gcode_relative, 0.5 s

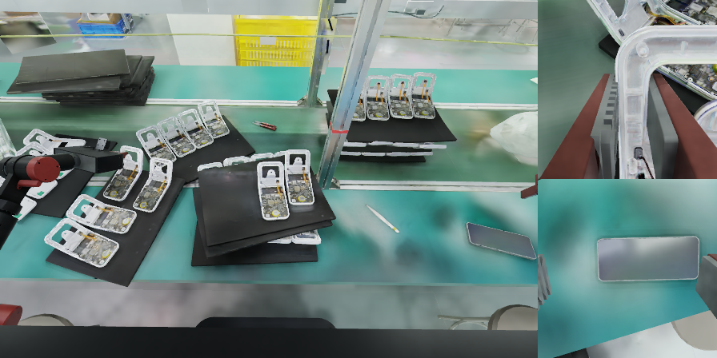R 441 -640 215, 30 -10 -95, -30 -95 1, 70. L 673 470 93, 74 -23 -63, -27 -96 3, 12. Base. Head 0 52. Camera 108 -1 697, 62 0 -79, 1 -100 1

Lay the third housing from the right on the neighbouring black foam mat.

T2 G91 G1 X1.1 Y-1.2 Z-27.5 A-0.5 B-0.2 C0.1 S26.7
